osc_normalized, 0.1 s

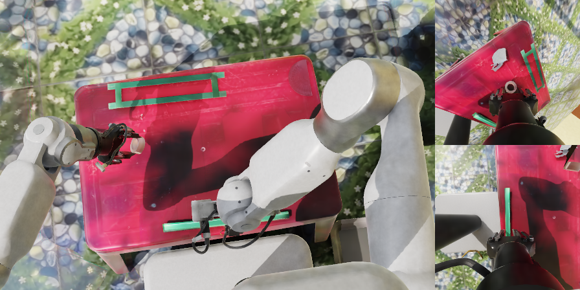R 255 -10 18, 1 6 -100, 100 -3 0, 30. L 459 184 54, 14 -46 -88, 79 -48 37, 40. Camera 120 35 1357, 23 -3 -97, -14 -99 0

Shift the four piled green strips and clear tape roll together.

[0.003, -0.002, -0.011, 0.000, 0.000, 0.000, 0.29, -0.050, 0.000, -0.010, -0.060, 0.041, 0.060, 0.33]
